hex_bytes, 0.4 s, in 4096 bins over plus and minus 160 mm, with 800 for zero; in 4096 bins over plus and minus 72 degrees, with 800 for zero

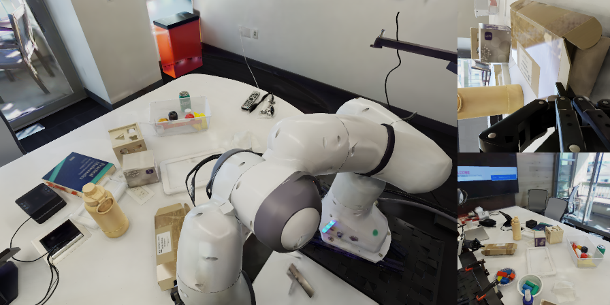R -160 842 240, -35 36 87, 24 93 -29, 3. Camera 904, 0 72 70, 100 0 0

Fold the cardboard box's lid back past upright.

7B470F7BD83C8C5520FFD
